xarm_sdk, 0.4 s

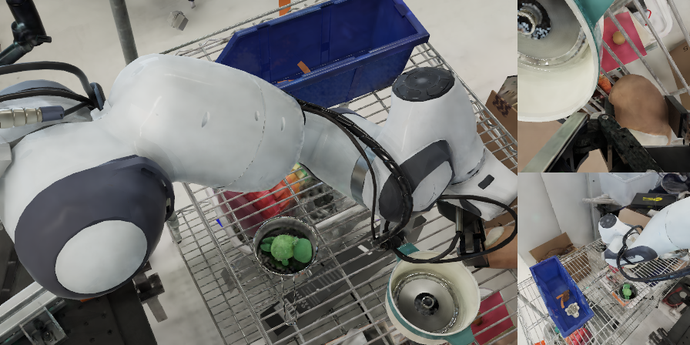R 829 -4 30, 32 -32 -89, 52 85 -11, 52. Camera 365 -259 904, 20 49 -85, 92 -39 0
arm.set_servo_cartesian([829.3, -4.3, 30.1, -172.7, 25.8, 151.5])
arm.set_gripper_position(499)

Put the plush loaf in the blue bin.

arm.set_servo_cartesian([810.4, 13.7, 73.8, -171.3, 23.0, 153.0])
arm.set_gripper_position(114)
